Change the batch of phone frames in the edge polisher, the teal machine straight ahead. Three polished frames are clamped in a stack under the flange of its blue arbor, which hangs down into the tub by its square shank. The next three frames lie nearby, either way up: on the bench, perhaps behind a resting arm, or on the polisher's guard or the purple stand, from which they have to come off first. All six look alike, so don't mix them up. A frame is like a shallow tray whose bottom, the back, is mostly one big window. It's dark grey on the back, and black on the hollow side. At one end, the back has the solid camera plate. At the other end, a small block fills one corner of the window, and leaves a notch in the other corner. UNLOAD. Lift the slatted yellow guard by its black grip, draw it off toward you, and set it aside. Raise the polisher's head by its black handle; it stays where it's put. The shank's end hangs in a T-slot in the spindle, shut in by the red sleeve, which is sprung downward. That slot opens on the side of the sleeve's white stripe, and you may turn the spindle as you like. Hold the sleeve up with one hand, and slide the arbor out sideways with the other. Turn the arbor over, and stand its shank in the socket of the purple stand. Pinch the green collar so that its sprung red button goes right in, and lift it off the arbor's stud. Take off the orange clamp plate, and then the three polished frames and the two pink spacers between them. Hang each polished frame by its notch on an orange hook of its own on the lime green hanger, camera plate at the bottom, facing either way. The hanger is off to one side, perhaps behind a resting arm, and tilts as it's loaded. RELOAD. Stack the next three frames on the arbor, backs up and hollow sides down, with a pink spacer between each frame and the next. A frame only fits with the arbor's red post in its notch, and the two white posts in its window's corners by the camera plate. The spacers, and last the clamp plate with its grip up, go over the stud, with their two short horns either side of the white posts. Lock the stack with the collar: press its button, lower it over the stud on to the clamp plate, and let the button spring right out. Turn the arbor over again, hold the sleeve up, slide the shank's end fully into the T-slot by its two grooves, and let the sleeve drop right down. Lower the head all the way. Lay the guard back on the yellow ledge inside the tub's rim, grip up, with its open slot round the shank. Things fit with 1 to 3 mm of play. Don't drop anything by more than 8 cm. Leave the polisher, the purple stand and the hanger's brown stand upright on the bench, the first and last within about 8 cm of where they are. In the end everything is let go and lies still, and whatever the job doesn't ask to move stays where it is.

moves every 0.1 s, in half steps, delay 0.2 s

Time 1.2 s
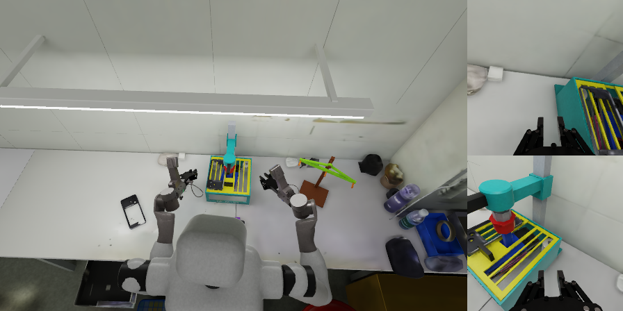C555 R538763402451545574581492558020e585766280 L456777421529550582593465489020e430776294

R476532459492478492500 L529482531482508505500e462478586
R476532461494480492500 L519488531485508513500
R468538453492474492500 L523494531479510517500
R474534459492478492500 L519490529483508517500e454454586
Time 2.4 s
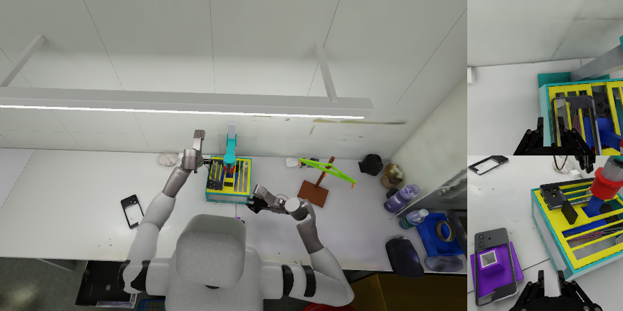C555 R519783376430563534540495592020e598756280 L474776430520585548598485485020e417747339

R472538465494478494500 L506492462505500530500
R485520483498488496500 L501492480505500518500e481414527
R487516485498490496500 L494492498504500508500
R487520485496488496500 L492496504
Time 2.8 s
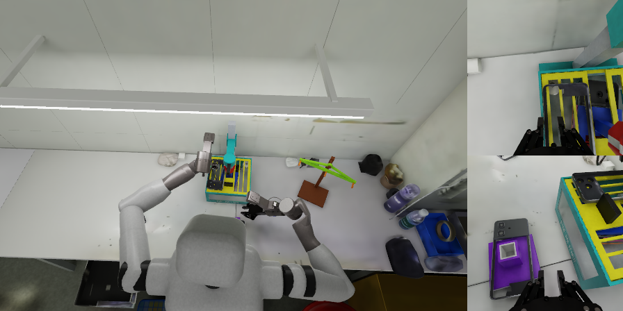C555 R514790370428566522527497596020e599755283 L476775424507587549599499487020e408729348

R485520485496488496500 Le494470506
R487516489498492498500e509490516 Le492462508
R490512490500492500500e511490512 L492496504
R496512492500494498500
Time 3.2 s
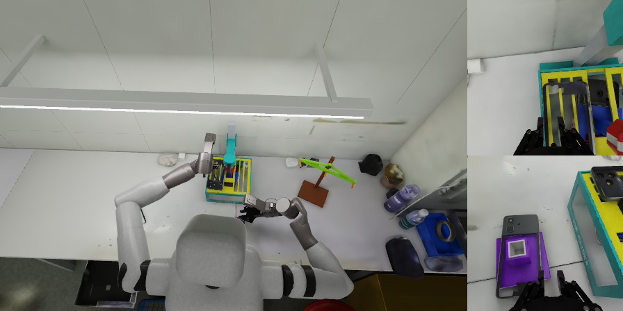C555 R511793366428568515519499598020e599755286 L476775424505587550599501487020e406723349

R496510494498494496500
R494510492498494498500 Le496466506
R492508494500496498500 Le496460506
R494508494500496498500 L494496504
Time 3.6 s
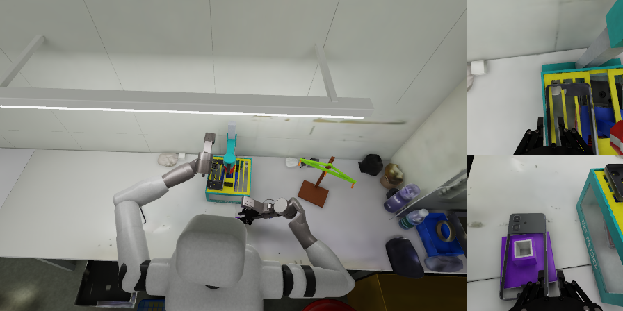C555 R510796364428569511515500599020e600754288 L476775424505587550599501487020e406721350

R496502498e506492508
Re508490508
hold
hold
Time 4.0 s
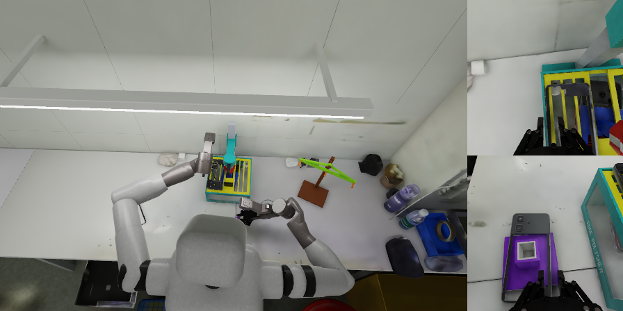C555 R508797363428569509512500599020e600754289 L475774424505586550599502487020e405717350

hold
hold
hold
hold
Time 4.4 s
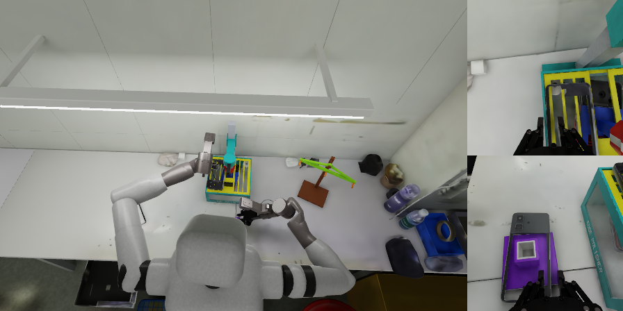C555 R509797363429569509512500599020e600753289 L475775424505586550599502487020e405717350

R502516498500502502500 L496518500496498498491
R502532496 L492536500492494494491
R502536492 L490540500494494496494
R500528494 L494532498
R498518496 L498520498
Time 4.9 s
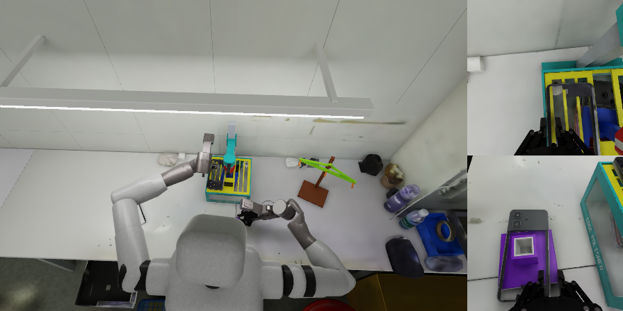C555 R509801364428569510513500599020e600754288 L475779424506588548599499490012e405718350

R498514496 L500516498
R498508496498500502481 L500510500500500500489
R498506496498502502481 L500508500498500500489e498490502
R498502496498502500491 L500506500e500488502
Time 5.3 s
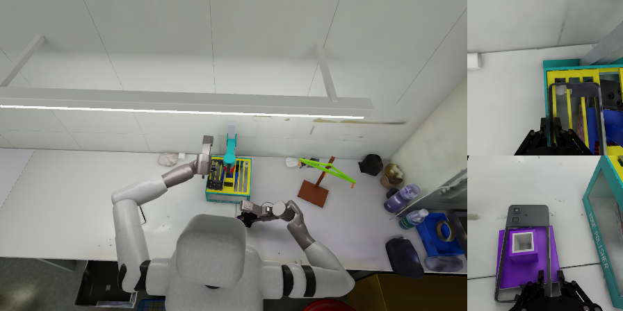C555 R509804363428569510513500599010e599754287 L474782424506588548599499490005e405719350

R498502496498500500495 L498504498
R498502496500500500495 L500504498
R498502498500500500495 L500504498
L500504498
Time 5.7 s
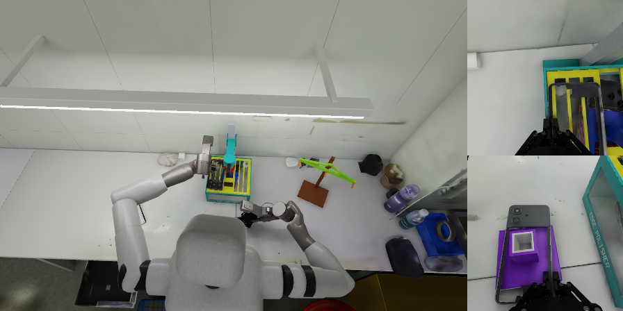C555 R509804363428568510514500599006e599754287 L474782424506588547599498490004e405717350

L500504498
R500476498 L500474498
R502450498 L500444498
R500436504 L502448506
R500444506 L500470510
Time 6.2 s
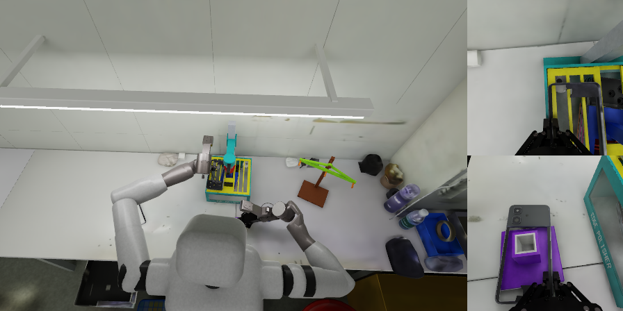C555 R509800362428569509514502599006e600754287 L474779423505589545599499490004e405717350

R500456504 L498492504
R500472504 L498492502
R500476504e513486511 L500492502
R500476504e513484511 L500492504
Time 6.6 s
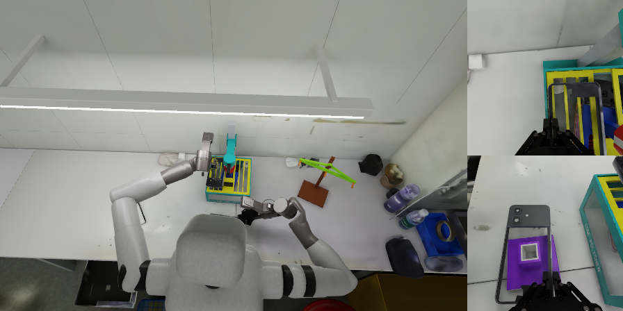C555 R509793362428569509514501599007e601752288 L474776424506588546599499490004e405715351

R502478504 L500494504e496484500
R500480502 L500496502e496484500
R500478504 L496498502
R500478504
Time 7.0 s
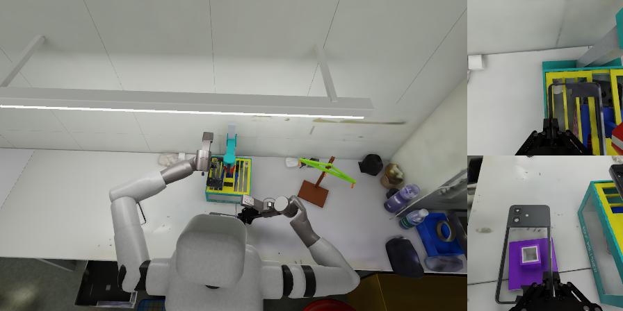C555 R509789362428569509514501599007e603750290 L474775424506588547600499490004e405713351

R500478504
R500484502
R500490504
R500494502e506490506
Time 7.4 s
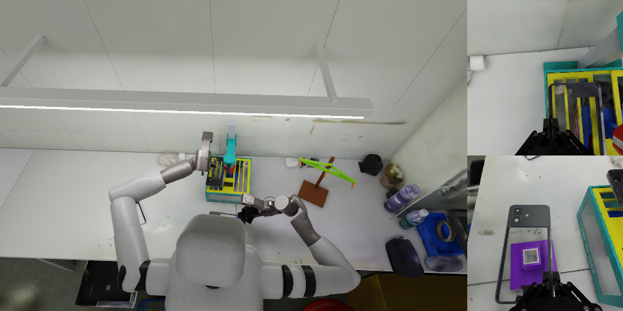C555 R509786363428569510514501599007e603749290 L474775424506588547600499490004e404713351

R500494502e506490506
R500496502
R498496502
R498496502
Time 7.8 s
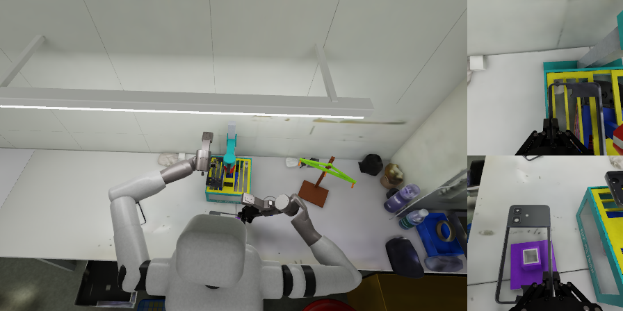C555 R509785363428569510514501599007e604748291 L474775424506588547599499490004e404713351

R500496502
hold
hold
hold
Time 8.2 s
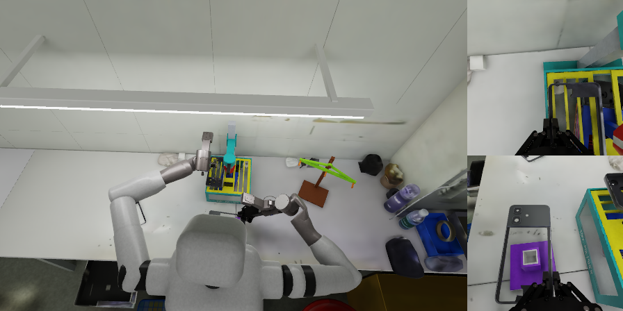C555 R509785363428568510514501599007e605747290 L474775424506588547599499490004e403713350

R528500493502502500494 L472502495504502498497
R555502485506506502494 L444506491506504494497
R575508481506510500494 L421512488506502494497
R551510482502506498494 L447510488
R549514480498502500494 L451510484498500496497
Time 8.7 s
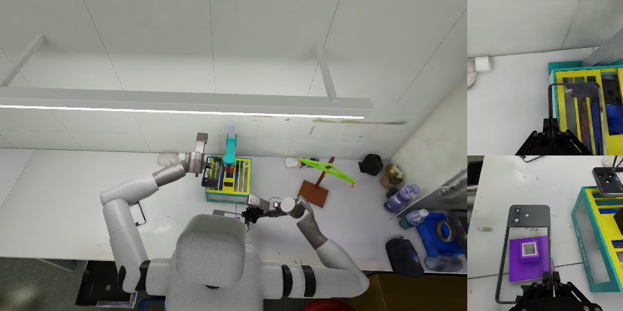C555 R516784362427567515517497599007e608743285 L467775423509586550599496488004e397713347

R559510479 L443512481498502494497
R577518478496504500494 L423514483498500496497
R553516484 L451512486
R551522480494502498494 L461526486498498500497e477518473
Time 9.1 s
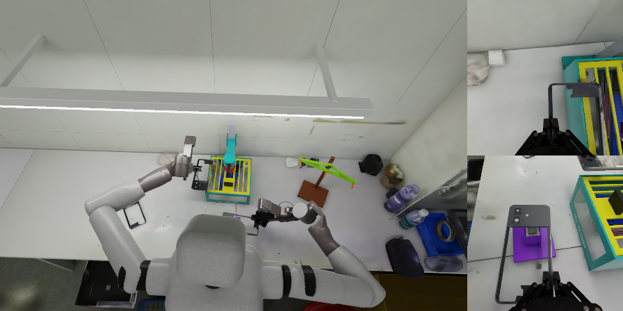C555 R527784359426565516518496598007e614734277 L456777420513586549599493487004e386714340

R559518477494500500494 L459542480496498502497e477524471
R573524475492500498494 L447556474494498502497
R549520482492500498494 L465536484
R547522482492500500494 L469544485498498504497
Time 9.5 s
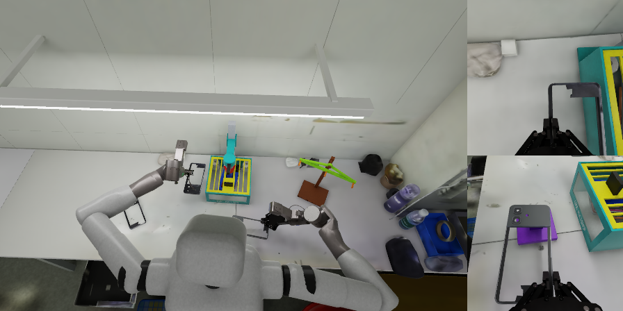C555 R539787355426566514518499598007e616726271 L445784417512587548599493488004e380716333

R559522479494498500494 L471556485502498506497
R571528477494498498494 L463570480500498508497
R547520484 L475550483498500506497
R545522488498500498494e504482496 L485552489
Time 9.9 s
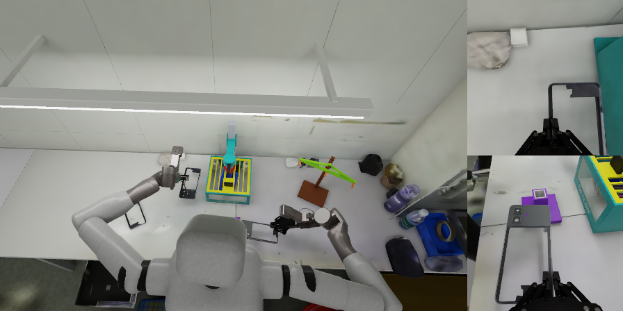C555 R549790351426566511516502599007e617724268 L440791415509587549599496489004e377718330

R557528483500498496494e506478496 L488564495500498504497
R565536479498500492494 L487576489
R545526484 L495556488e506530496
R528528491500500498494 L498528494e502520494
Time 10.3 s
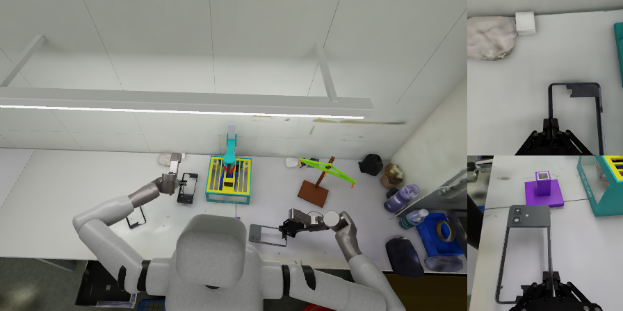C555 R560796348427568509514502599007e617722267 L436804414506587550600499490004e377722328

R520534495e509476518 L502510498
R516534495e511472524 L504502500
R514530491498500496494
R512526491
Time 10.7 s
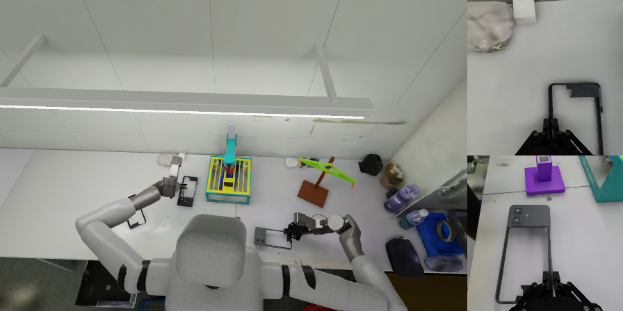C555 R564800347428568510515500599007e617720267 L435807413506587549600499491004e378724328

R510518496
R510516498502500498494
R508516500e505488514
R506516500e505486516
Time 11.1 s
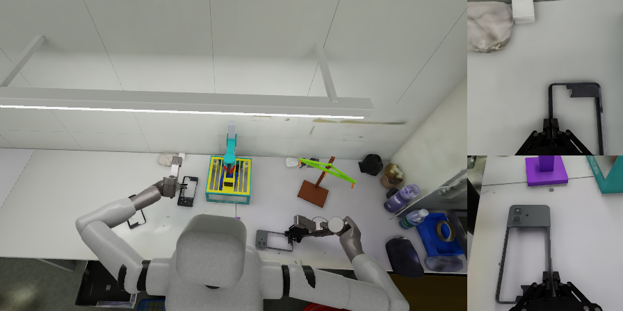C555 R566804346429569510514501599007e618719269 L436807413506587549600499490004e378724328

R510516494
R506508498
R504504500
hold
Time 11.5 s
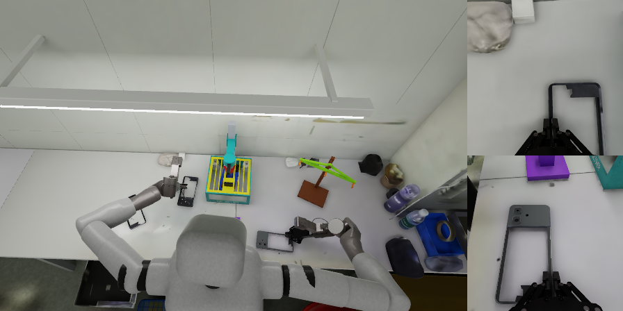C555 R567807346429569510514500599007e619717271 L436807413506587549600499490004e378725328

hold
R504500500500500498514 L500500498502500500514
R504500500500500498506 L500498498502500500507
R502500498500500500511 L498498496500500500509
R502498498500500500505 L496496498
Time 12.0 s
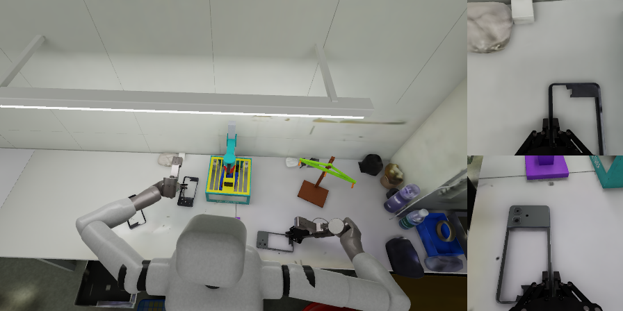C555 R567807346429570511514499599014e619717271 L436807413506587549599499490012e378724328

R500462498500500504500 L504456496502502500500
R498428498502502506500 L508418492506502498500
R468446503509506514500 L532414497518508493500
R440478507515510523500 L550436492526512491500
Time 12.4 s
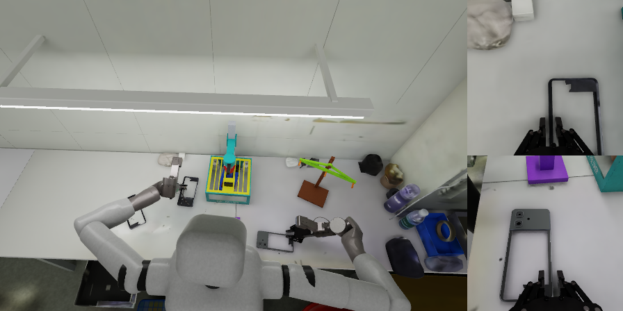C555 R567802346428569510514500599019e618718269 L436803411506587549599499490015e377723327

R442494503511506522500 L549462486522512491500
R442490511511504518513e500504504 L543470484518512491486
R437482523513506517513e500504510 L543470486520512491486
R431480521511504518509 L547468484522512489494
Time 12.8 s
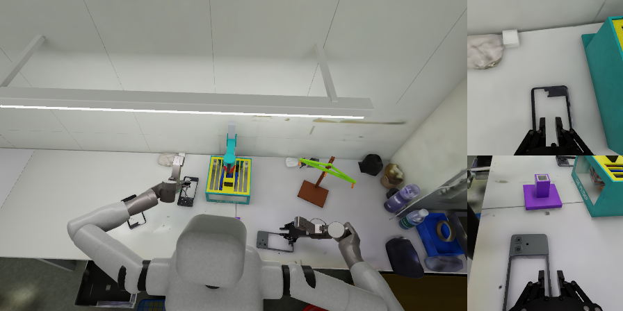C555 R556796348420556521521493598023e616722263 L445790410515577562598496481007e373721323

R457486512506502510500 L529484485512508493500e493512484
R461480522506500506500 L529484487512508493500e495512486
R454474534506502508500 L540470490518510491500
R444466543506500508500 L547466484520512489500
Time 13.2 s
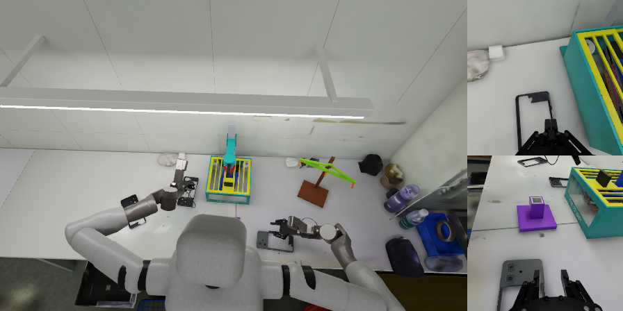C555 R546794352416548526524490597032e616723266 L452785408523568569596493474000e372722320

R463478530506500506500 L530482489514508493500
R470472535e493530514 L529484487512508495500
R464470544502498500500 L540474488518510493500
R457458556 L549468484522512489500
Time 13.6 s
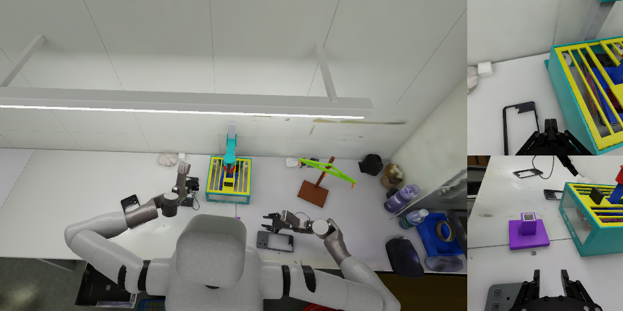C555 R537789358414544527525488596032e616728270 L459780406531558575594493467000e371724318

R472468539 L533482486512508491500
R474470539502496500500 L533484484510508494500
R468472548498494498500 L541470488518510491500
R463458566500496500500 L553468482522514489500
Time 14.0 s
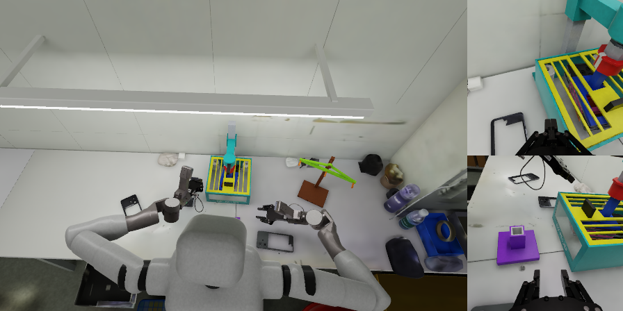C555 R531785366414545525522489597032e613735275 L466775405538547580592492460000e371725318

R478468545 L533482486512508493500
R478472545500496500500 L533484484512508493500
R470478551496494498500 L543470486518510491500
R463464568498494502500 L551470482520514491500
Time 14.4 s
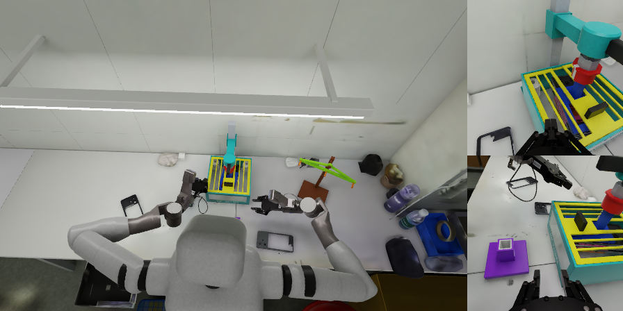C555 R525780375414546521519491598032e609742285 L474769403546535582588493454000e372727318

R476472545 L533480486512510493500e506520498
R474478545498496504500 L532484489512508493500e508522498
R464486550494492506500 L541470488520510491500
R457480558496492508500 L547470486520512491500
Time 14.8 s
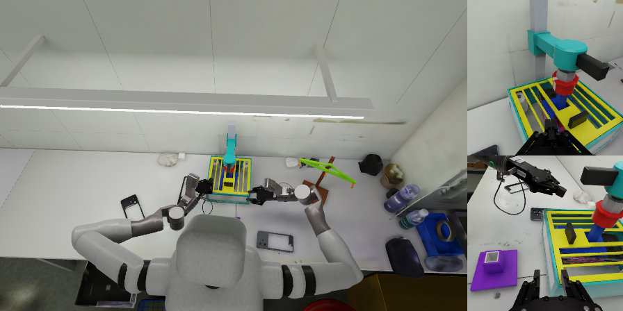C555 R520776384413546517516494599032e603747297 L481764400553523582585495447000e374730319

R470484543498496506500e482494553 L532484489512508493500
R473490531498498508500e488490541 L526486491510506494500
R477500527498496508500 L526482491510506494500
R473500525498496508500 L526484491510508496500
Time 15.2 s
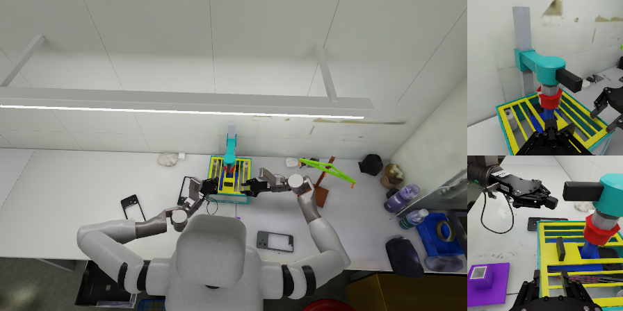C555 R513773392410542512512497599032e598749307 L488760399558512581581497442000e376733320

R477498521498498508500 L520486491508506496500
R483498517498498506500 L516490493506504496500
R487500513498498506500e499488520 L514490493506504498500
R488498511e503484518 L512492495504504498500
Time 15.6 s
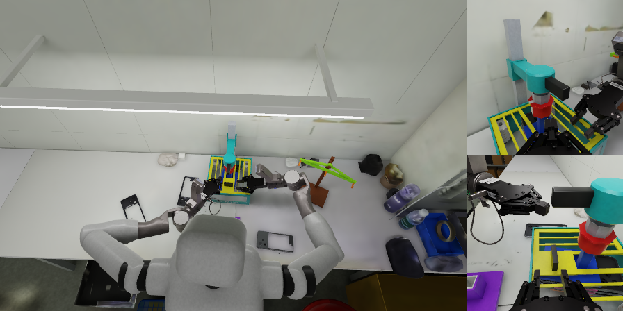C555 R508774396408537509510499600032e594750312 L492757397561506579579498439000e377734321

R494502510500498502500 L512492495504504498500
R491498512 L512490495506504498500
R486498511498500504500 L514490493506504498500
R492498506 L510494496
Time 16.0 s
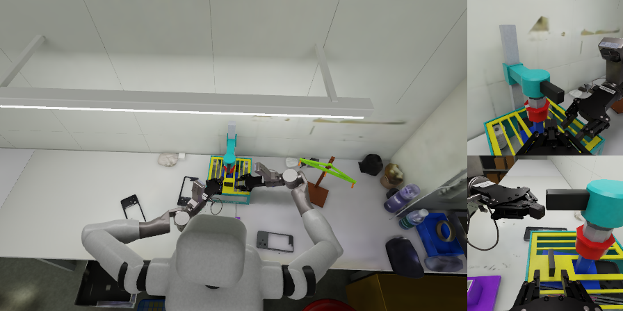C555 R506774399406535508508499600032e593748316 L494755397563502578578500437000e378735322

Re506488506 L504496496
Re508488506 L502498498
R504500502 L502496498
L502498498
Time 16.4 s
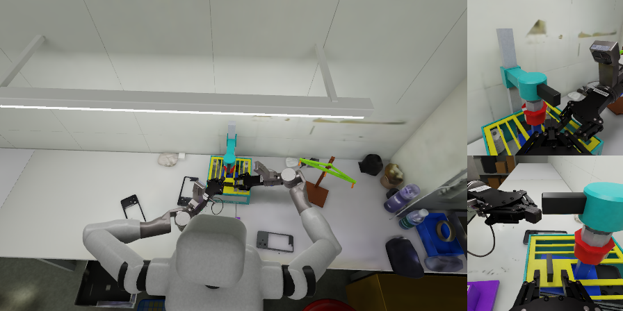C555 R504774399406533507508500600032e592748317 L495755397564501577577500436000e379735322

L502496496
L502498498
hold
hold
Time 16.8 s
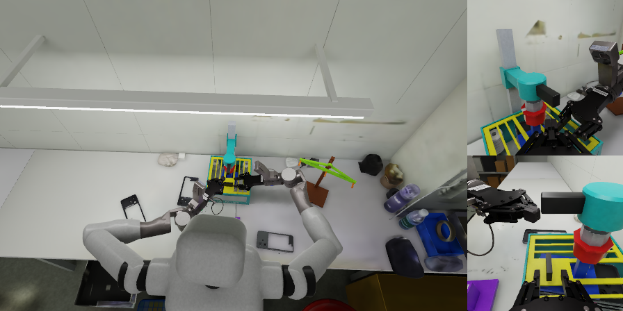C555 R505773400406533508508500600032e593747318 L495755396564501577577500436000e379735322

hold
R484514501
R468524501
R472520497
R480514497
R482514501
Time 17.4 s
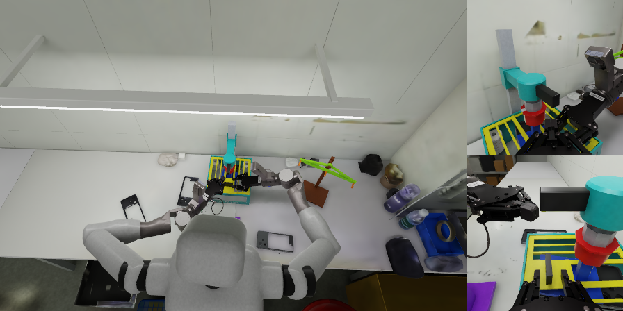C555 R501776400406533508508500600032e591748318 L495755396564500577577500436000e379735322

R476516499e494496510
R478516501e495494512
R488508501
R494500502
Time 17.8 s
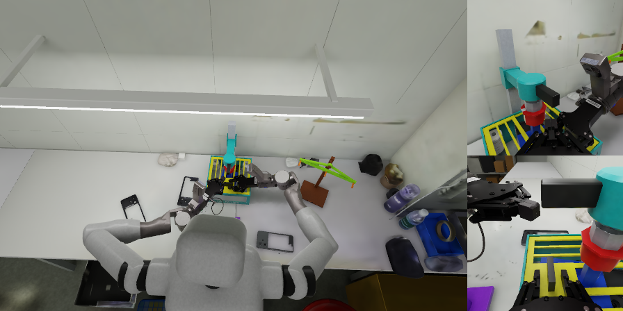C555 R498779400406533508508500600032e590749319 L495755396564500577577500436000e379735322

R496498502
R498498500502500502468
R498498500502500502468
R498500500500500500481
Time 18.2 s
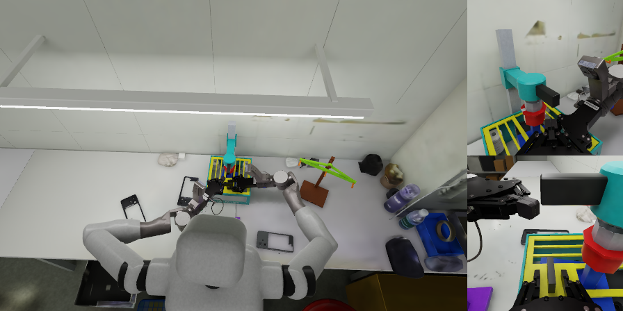C555 R497780400406533508508500600026e589748320 L495755396564500577577500436000e379735322

R498500500500498500491
R500498500500498500491
R500500500500500500491
R500482500
